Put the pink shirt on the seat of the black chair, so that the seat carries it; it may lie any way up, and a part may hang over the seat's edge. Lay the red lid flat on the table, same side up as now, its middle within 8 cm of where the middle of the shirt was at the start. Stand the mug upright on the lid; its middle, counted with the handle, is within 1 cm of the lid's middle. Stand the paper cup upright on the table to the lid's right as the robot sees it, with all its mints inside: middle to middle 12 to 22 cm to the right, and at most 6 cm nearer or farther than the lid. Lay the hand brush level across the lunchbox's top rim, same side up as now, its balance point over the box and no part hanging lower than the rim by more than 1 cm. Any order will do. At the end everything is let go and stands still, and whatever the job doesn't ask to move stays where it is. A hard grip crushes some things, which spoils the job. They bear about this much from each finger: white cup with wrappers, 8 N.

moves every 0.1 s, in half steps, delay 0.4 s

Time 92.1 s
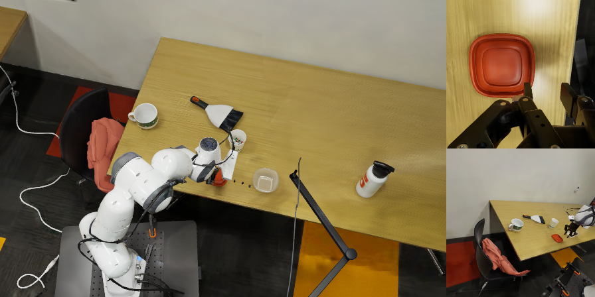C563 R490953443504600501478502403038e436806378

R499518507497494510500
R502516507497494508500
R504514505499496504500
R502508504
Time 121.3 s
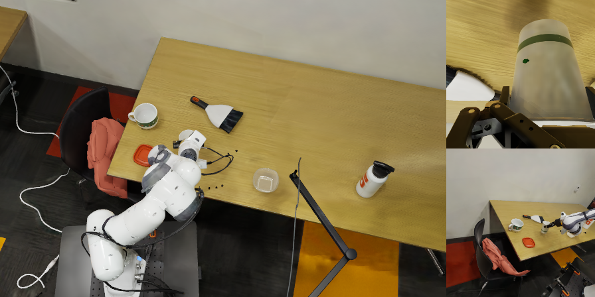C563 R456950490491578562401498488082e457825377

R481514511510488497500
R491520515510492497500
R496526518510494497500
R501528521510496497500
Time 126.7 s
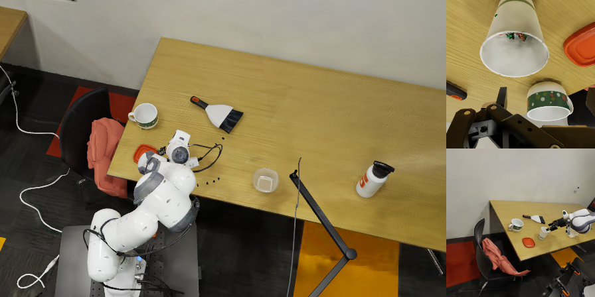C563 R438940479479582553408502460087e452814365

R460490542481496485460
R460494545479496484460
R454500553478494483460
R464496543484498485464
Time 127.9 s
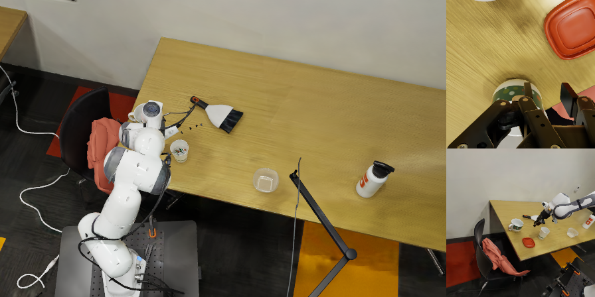C563 R414939499486596524419503441038e430810390

R452508564489496489500
R458508561489496489500
R461506561488496486500
R462504559490496487500
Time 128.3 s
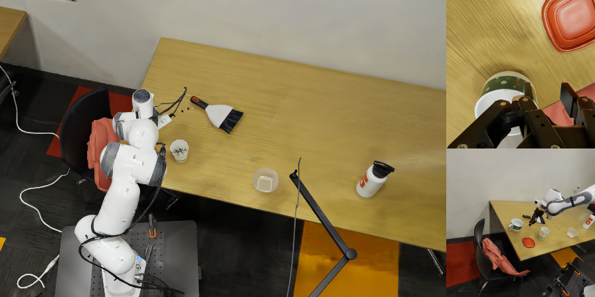C563 R407941506489598515424501435038e425814398

R466502550493498489500
R473500545496500489500
R479498540497502490500
R483496535497502490500
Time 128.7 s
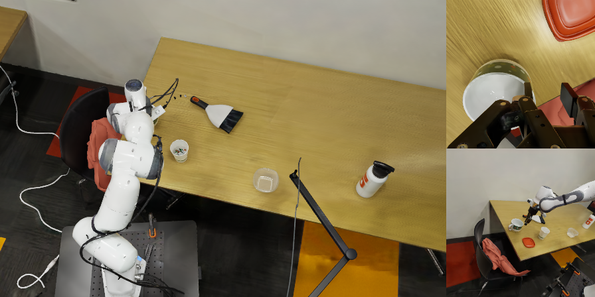C563 R401942511492599508427499432038e422820405

R483494532497502490500
R482494529497502490500
R482492529499500492500
R481492528499500492500
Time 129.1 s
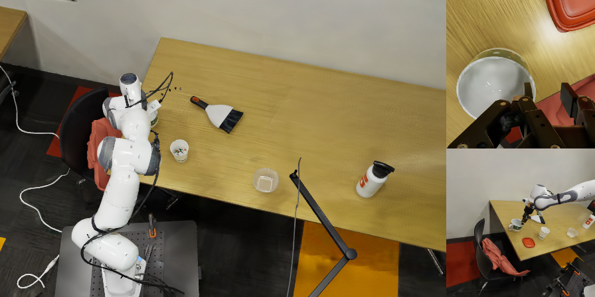C563 R397944516494600503430498429038e419825410

R486490525502500491500
R490490520502500491500
R492488517502502491500
R495488514503502492500
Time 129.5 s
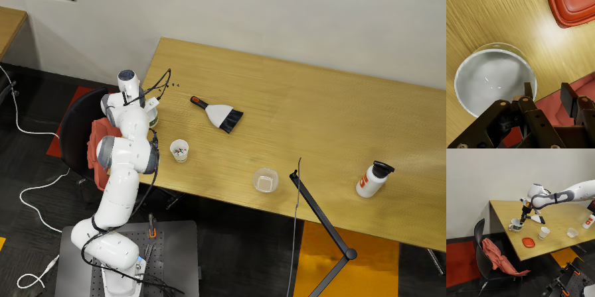C563 R395944519495600500430497428038e417829413

R495486514503502492500
R496486512503502492500
R494488511502502494500
R496490505501504496500
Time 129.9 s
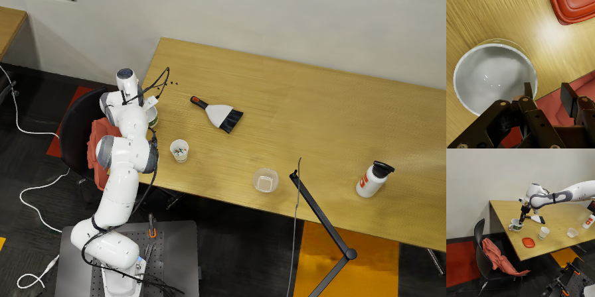C563 R394945520496600499431496428038e416831414

R500492500
R502494497
R505496494
R505496494
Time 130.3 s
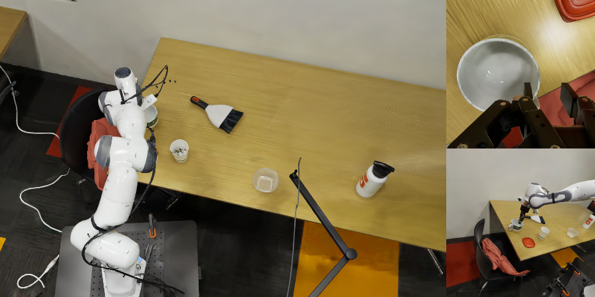C563 R393944522498600500431499428038e414831415

R502496494
R501496496
R499498494
R499500494
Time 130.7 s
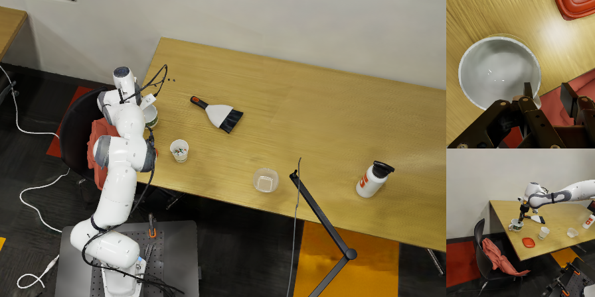C563 R393944522499600500430499429038e413831415

R499500494
R499502494
R498500496
R498500496
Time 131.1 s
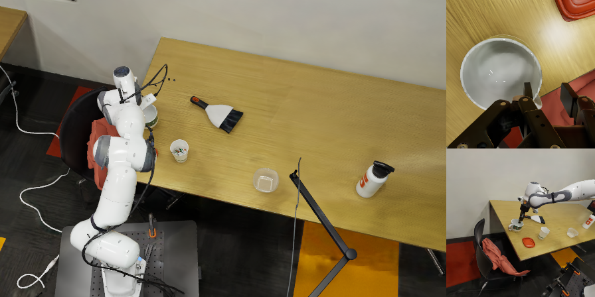C563 R393943522499600500430500429038e413831415

hold
hold
hold
hold
hold
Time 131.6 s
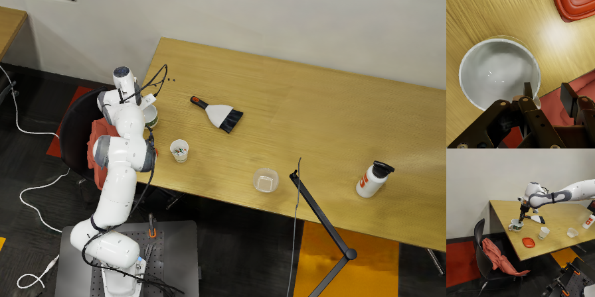C563 R393943522499600500430499429038e413830415

R496522505
R493544509
R490566513
R488578519
R486570525
R486564527
R491556531507498501500
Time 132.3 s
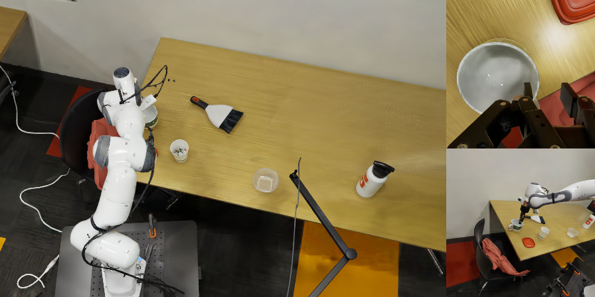C563 R394945520500600499430499429038e413831415

R491550534507498501500
R494542534506500499500
R493540532506500499500
R491538534506500499500
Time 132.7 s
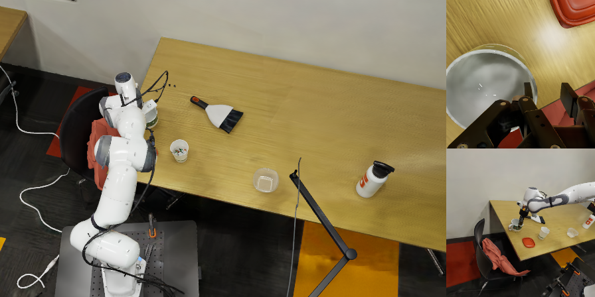C563 R393953519499600497430497429038e413834416

R491538534507500501500
R491538534507500501500
R493538532506498499500
R494536531506498499500
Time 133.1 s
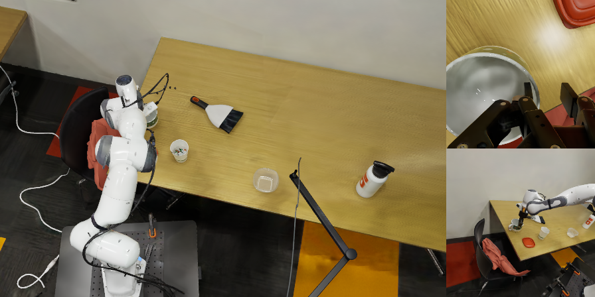C563 R393957519499600497430497429038e413836417

R493530532506498499500
R493524532506500499500
R493520532506500499462
R494520531506500499462
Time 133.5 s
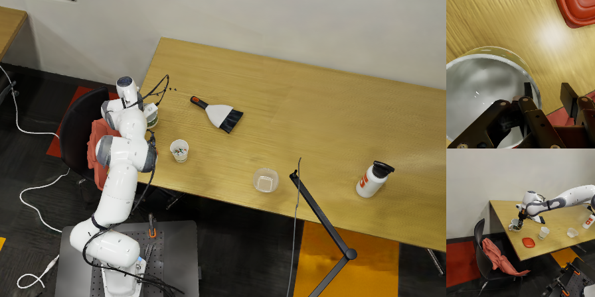C563 R393960519499600497430497429038e413838418

R492520529506498499465
R493518525506500499475
R494514518504500501485
R498512509502500501493
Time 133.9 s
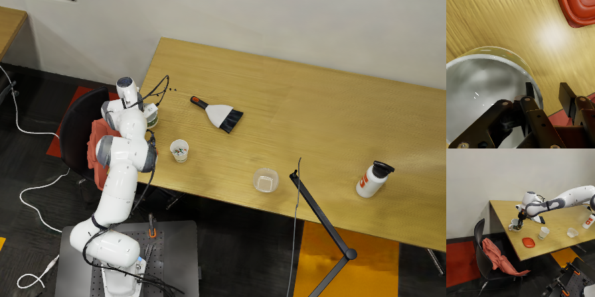C563 R393961520499600498430498429029e413839419

R500512503502500501493
R502512501500500503493
R500512500
R500512500
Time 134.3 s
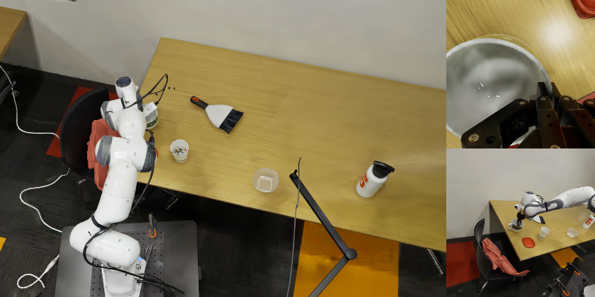C563 R392962523500600500430500429007e412841420

R500512500
R500512500
R500512500
R501512498
R500512497
R500512497
R500512497
R500512497
R500512497
R500512497
R500512497
R500512497
R500512497
R500512497
R500512497
R500486497
R500462497
R500436497
R501408496
R499396469499502502493
R500386444
R501402407494506501493
R505422380494508501493
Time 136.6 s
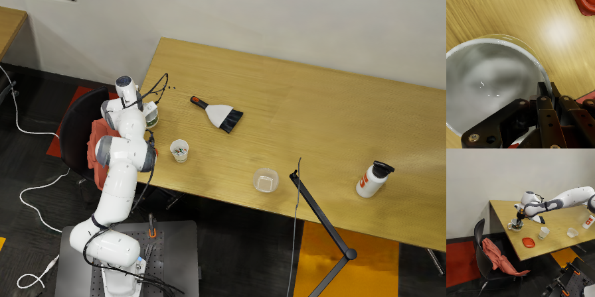C563 R392961524500600501430501429007e411841420

R506440388496508499493
R505452382497510500493
R505456377499510502493
R502454393499510502493
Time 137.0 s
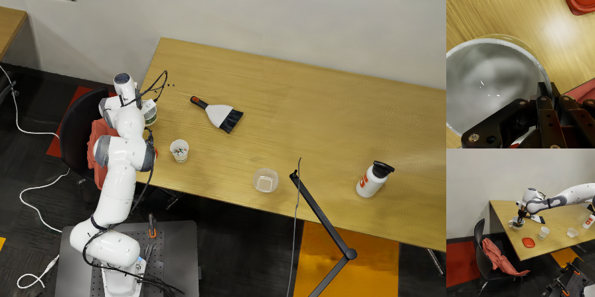C563 R392954522499600502429501430007e412835417

R506452385500510500493
R505452382500510500493
R505452395501510498493
R506452388501510498493
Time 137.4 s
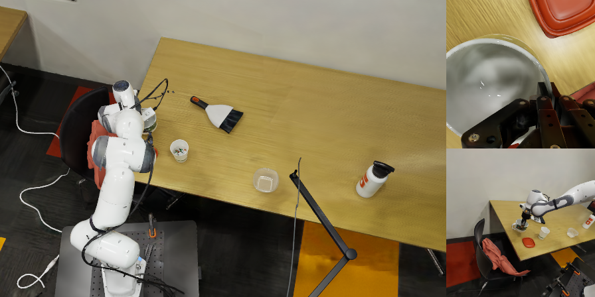C563 R392953510499600500426499433007e414826412

R508454382501512498493
R508454395501510498493
R511460395500510497493
R512464400500510497493
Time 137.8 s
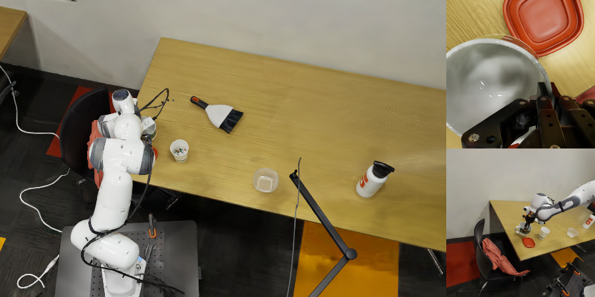C563 R392953498499600500423499436007e414818406

R510466412501508498493
R511480427501506498493
R511488443502506497493
R512492456502504497493
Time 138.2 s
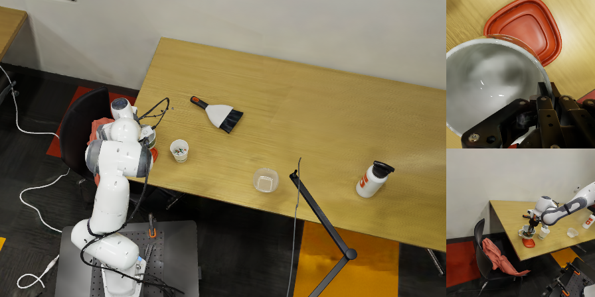C563 R392953489498600500421499439007e414813402

R513488467
R511486476
R510488480502502494493
R508492483502502494493
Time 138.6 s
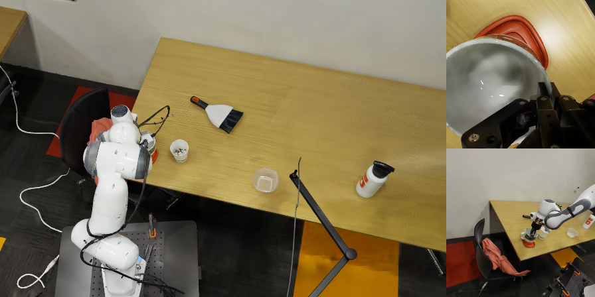C563 R392955480497600500419498441007e413810399

R507496485
R505498486
R507496488
R507490488
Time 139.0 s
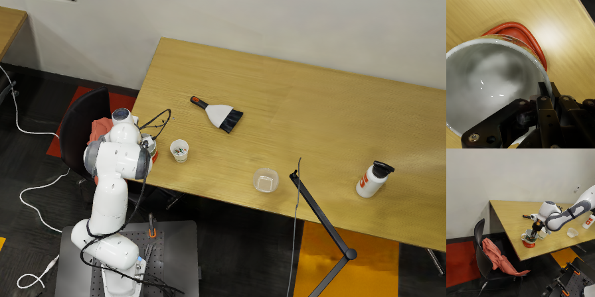C563 R392957478497600500419498442007e413810399

R507490488
R508490486
R508490486
R508490486
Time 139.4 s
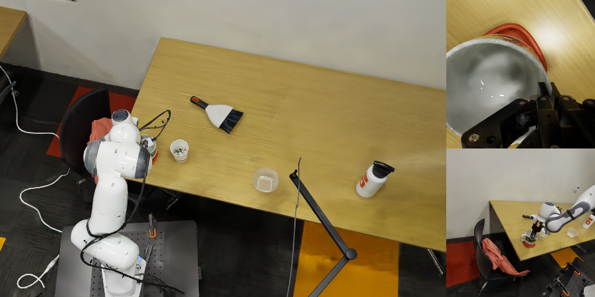C563 R392959478498600500418498442007e413811400

R508490486
R508490486
R508488486
R507488488
R506488489
R502488494
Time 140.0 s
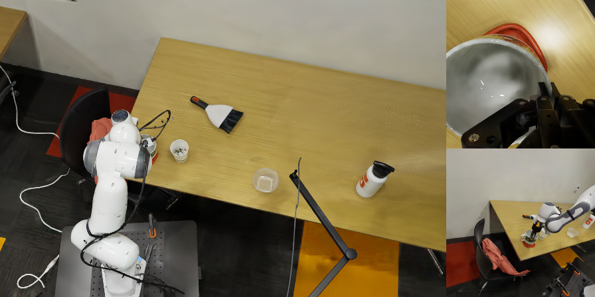C563 R392959478498600501418499442007e413811400

R500486500
R499488504
R499492504
R498496503
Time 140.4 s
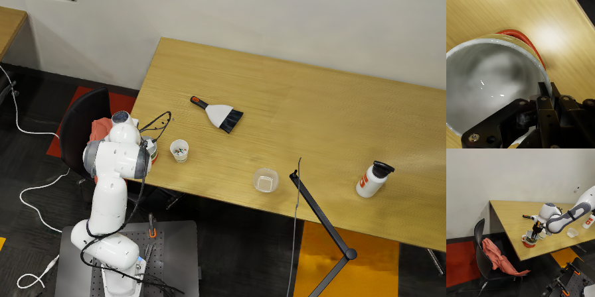C563 R393959476499600500418499442007e413810399

R496500502
R496502499
R497502500
hold
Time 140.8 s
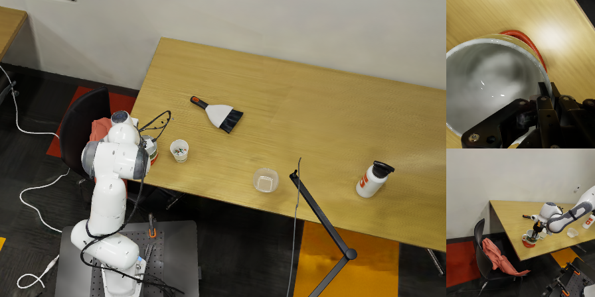C563 R394957476500600501418500442007e412809398

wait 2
R499506502
R499510502
R499514502
R499518502
R499522502
R500524503
R501522506
R502518507
R504514508
R504512511
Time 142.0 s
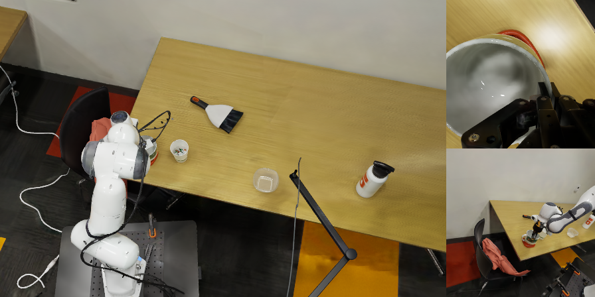C563 R393958476499600501418500442007e412809399

R504512511
R504512511
R503512510
R501510511
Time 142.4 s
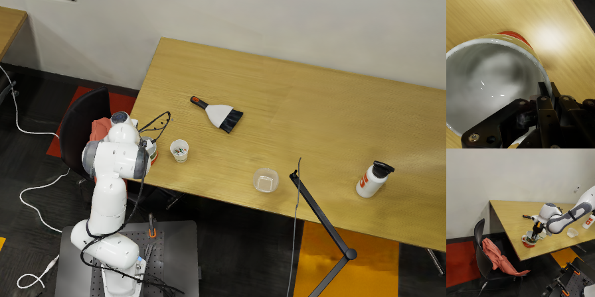C563 R393959475499600500418499442007e412810399

R499506512
R498504509
R498504503
R498504499
R498504499
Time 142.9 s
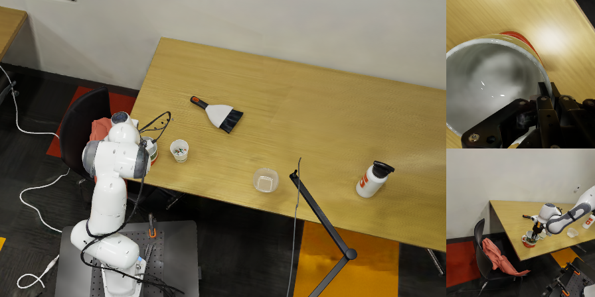C563 R393960476500600500418500442007e412811400

R498504499
R500504497
R500504497
R500504497
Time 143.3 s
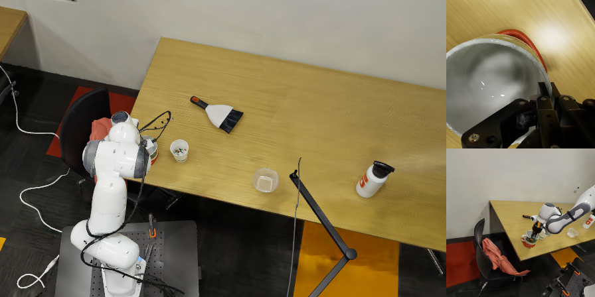C563 R393960477500600501418500442007e412811400

R500504497
R500504497
R500504497
R500504497499498502523
R500504497499498502523
R500502497499498502522
R501498498500498500513
R504494501
R504492501
R504492501
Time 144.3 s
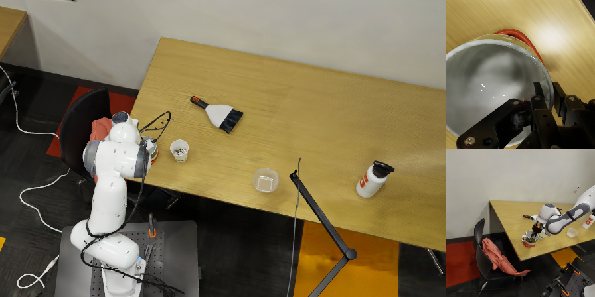C563 R393961477499600501418500442022e412811401

R504492498
R504494498
R504494498
R502494497
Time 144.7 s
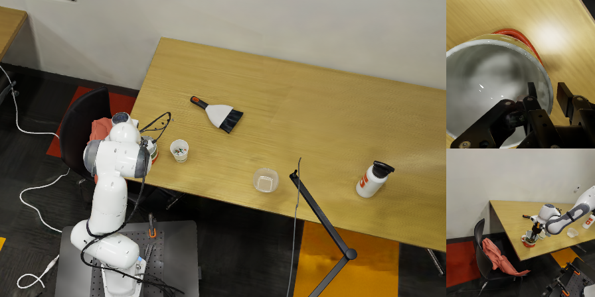C563 R393961477499600501418499442030e413812401

R502494497
R502494497
R501496496
R501498493
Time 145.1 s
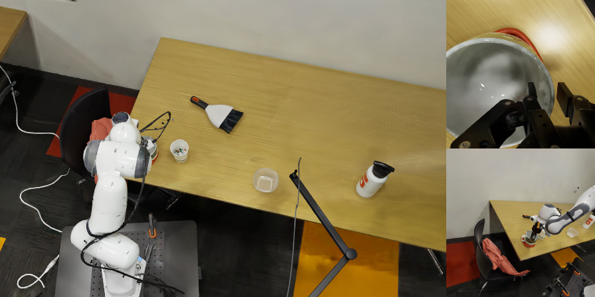C563 R393961477499600501419500442030e413812401

R501500493
R501500493
R501500493
R501500493
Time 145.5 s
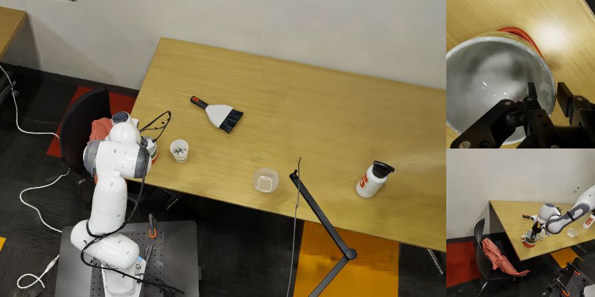C563 R393960478499600501419500442030e413811401

R499500494
hold
hold
hold
hold
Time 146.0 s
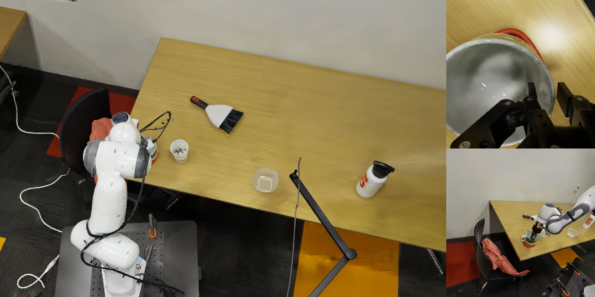C563 R393961477499600501419500442030e412811400

R500472500
R500444500
R502412507
R504392508
R521412529500498500500
R536442545500496500500
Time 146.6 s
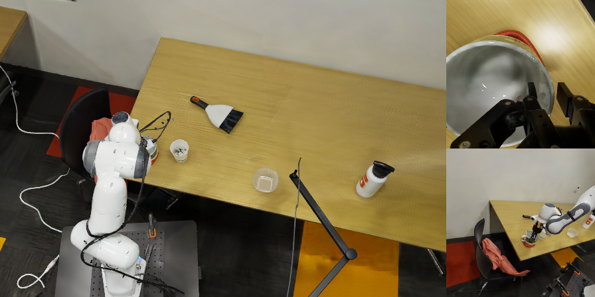C563 R394959477500600501419500442030e412810399

R546472564500494503500
R530496556501496506500
R532508566499496507500
R536518574499494507500
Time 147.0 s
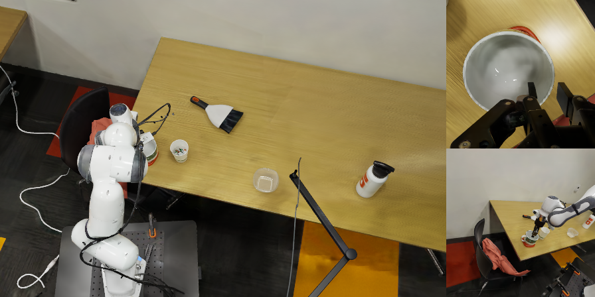C563 R396946479501600501419502441030e411805393

R545520588499492507500
R537522579501494506500
R546526574501494506500
R554530570501494506500
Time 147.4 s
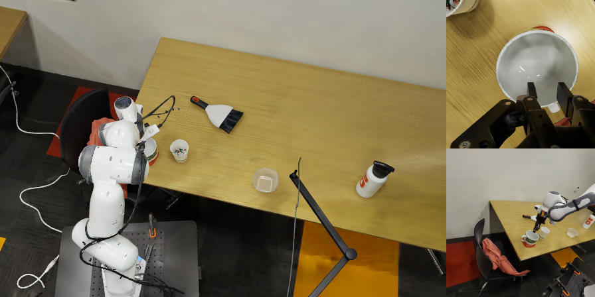C563 R404941485503600502421504438030e413804393

R569530571502492504500
R558530563500494503500
R564534555500494503500
R569536548500492503500
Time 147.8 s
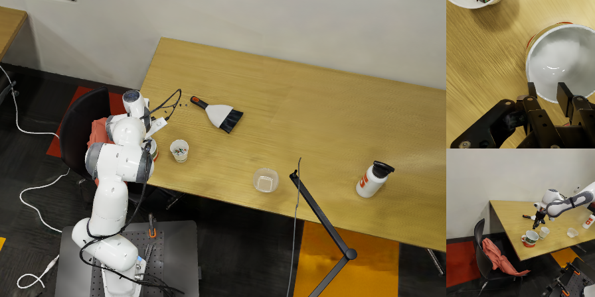C563 R410941493503600503423504436030e416808396

R581538545500490503500
R566536539502492501500
R570538537503492502500
R574540535503492502500
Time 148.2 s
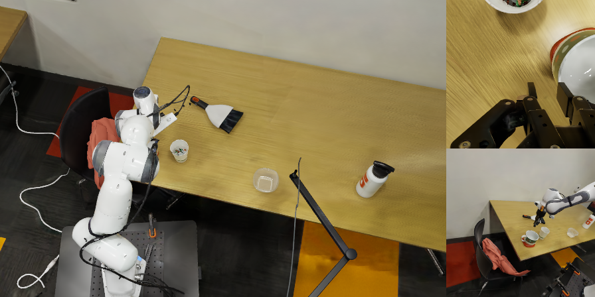C563 R421943499503600503426504433030e420813399

R583542537503490502500
R570538534502492501500
R573540534503492500470
R575542533503492500470
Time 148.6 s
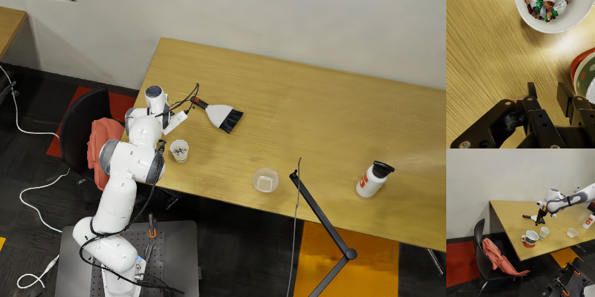C563 R432945502502600504429504430030e424816400

R584542535503490500473
R569540531502492501483
R574542532502492501493
R578542533502492501500
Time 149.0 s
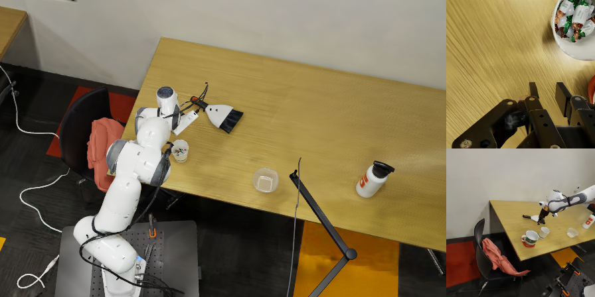C563 R444948503503600505432505427022e429820401

R590544534504490501500
R574542532504492501500
R575544531503492500500
R579546531503492500500
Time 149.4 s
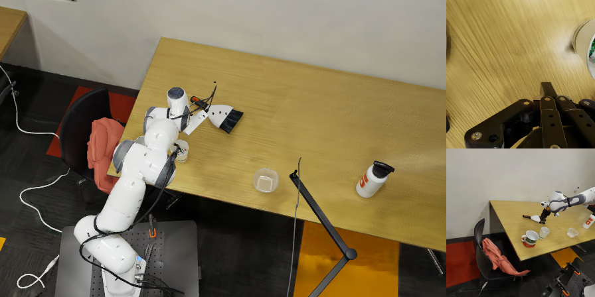C563 R454950505503600505434506425000e432824402

R587546535503490500500
R572542531502492501500
R575544531502494501500
R572544531502494501500
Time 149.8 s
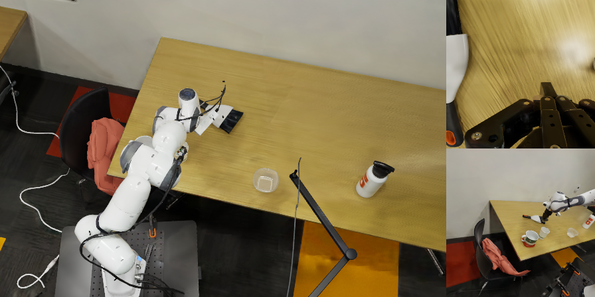C563 R467953507503600507438507422000e437830403

R569544531504494501500
R563542529504494501500
R550542526
R542538525502496501500
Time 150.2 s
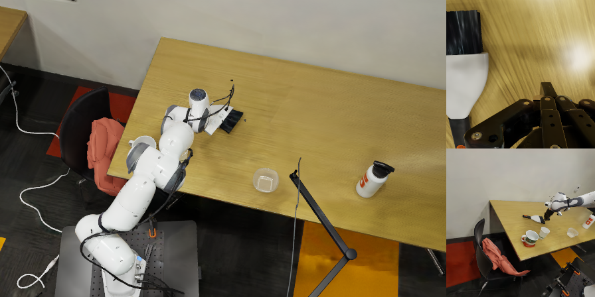C563 R477955508503600507441508420000e441835403

R533536523
R528534522
R525532520502498501500
R524532518
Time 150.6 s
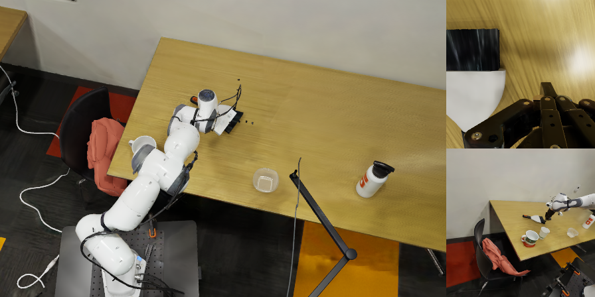C563 R487957510504600509444509418000e444842404

R522532517
R523532516503498502500
R519532515
R513530513
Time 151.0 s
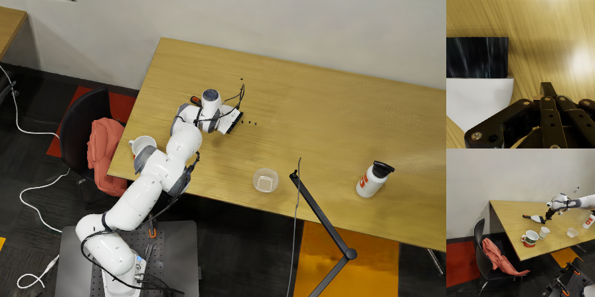C563 R491958511504600509445510417000e445845405

R506528512
R501528511
R499526512
R499526512
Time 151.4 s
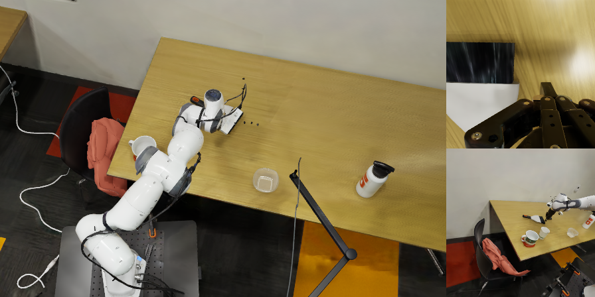C563 R494959512504599509446510416000e445847405

R499524512
R499516512
R497508510
R498500509
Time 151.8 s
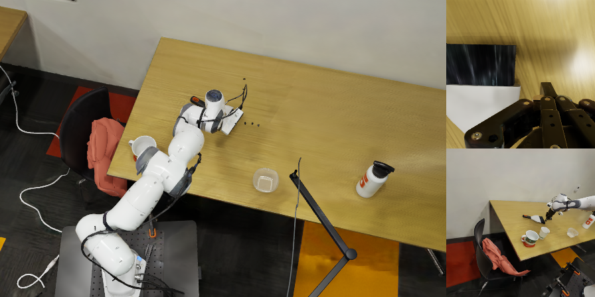C563 R495959512504599509446510416000e446848405

R499494504
R501494498
R501496496
R501498493
